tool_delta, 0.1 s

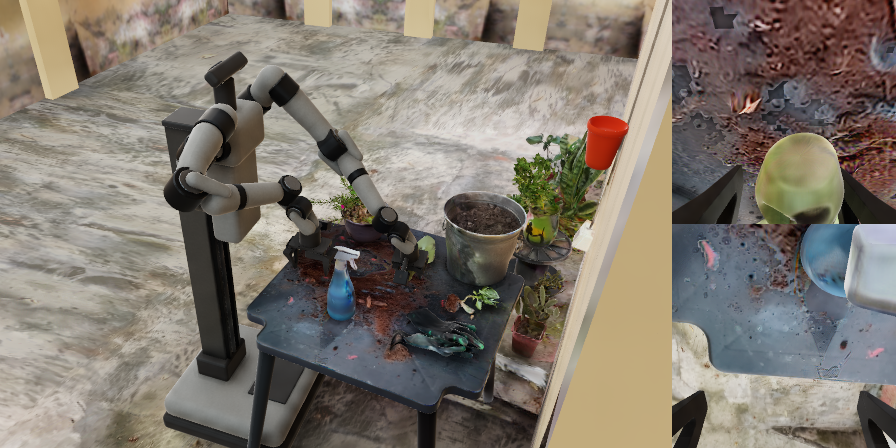R -69 1090 1376, 0 100 1, 94 0 -35, 89. L 239 1261 1560, 15 97 21, -92 6 38, 53. Camera 1299, 0 56 83, 100 0 0

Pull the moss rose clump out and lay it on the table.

L500501502499500500502
